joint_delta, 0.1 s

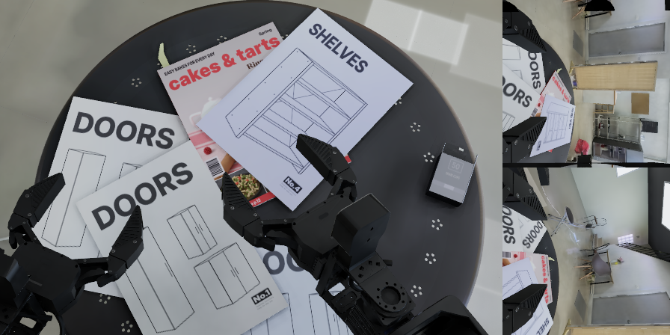R joints -3 -24 26 -127 -36 36 4, 459 62 193, 61 76 -23, 73 -65 -21, 108. L joints 47 13 10 -142 15 14 -3, 377 241 146, 96 -13 -26, -13 -99 1, 108. Camera 197 -8 941, 30 9 -95, 27 -96 0

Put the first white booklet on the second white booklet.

R382436623545412526505500
